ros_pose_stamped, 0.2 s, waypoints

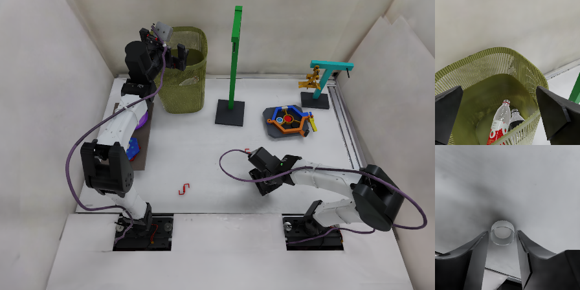R 143 -145 24, 26 14 -96, 48 -87 0, 36. L 522 185 386, 91 -42 8, -41 -90 -13, 90. Camera -190 44 943, 50 -1 -87, -1 -100 0
right_pose: {position: {x: 0.1430, y: -0.1450, z: 0.0236}, orientation: {x: -0.957, y: -0.248, z: -0.145, w: 0.037}}
right_gripper: {position: 0.0360}
left_pose: {position: {x: 0.5218, y: 0.1849, z: 0.3857}, orientation: {x: 0.652, y: -0.188, z: 0.726, w: 0.111}}
left_gripper: {position: 0.0897}

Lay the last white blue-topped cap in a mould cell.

right_pose: {position: {x: 0.1424, y: -0.1447, z: 0.0240}, orientation: {x: -0.958, y: -0.248, z: -0.143, w: 0.038}}
right_gripper: {position: 0.0348}
left_pose: {position: {x: 0.5217, y: 0.1847, z: 0.3856}, orientation: {x: 0.652, y: -0.188, z: 0.726, w: 0.111}}
left_gripper: {position: 0.0898}
